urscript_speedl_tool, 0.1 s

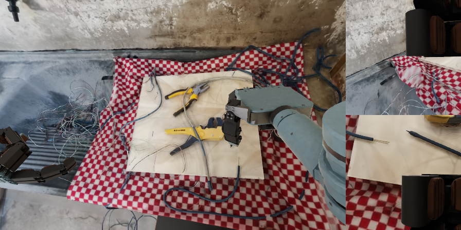R 90 443 153, -15 84 -52, -34 -54 -77, 78, tips -76 -63 116, -93 -150 119, -73 -169 115, -14 -82 61, 5 -92 53. L -421 399 138, 12 35 93, 99 2 -14, 147, tips -81 47 121, -118 210 87, -92 222 82, -12 82 61, 8 92 53. Camera 604, -14 90 42, 99 16 0

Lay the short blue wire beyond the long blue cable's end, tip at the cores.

speedl(in_tool([0.000, -0.012, -0.004, -0.05, -0.01, 0.11]), a=5) # right
rq_move(114) # right
set_thumb([0.000, 0.000, 0.000]) # right
set_index([0.000, 0.000, 0.000]) # right
set_middle([0.000, 0.000, 0.000]) # right
set_ring([0.000, 0.000, 0.000]) # right
set_little([0.000, 0.000, 0.000]) # right
speedl(in_tool([0.000, 0.000, 0.000, 0.00, 0.00, 0.00]), a=5) # left
rq_move(1) # left
set_thumb([0.000, 0.000, 0.000]) # left
set_index([0.000, 0.000, 0.000]) # left
set_middle([0.000, 0.000, 0.000]) # left
set_ring([0.000, 0.000, 0.000]) # left
set_little([0.000, 0.000, 0.000]) # left
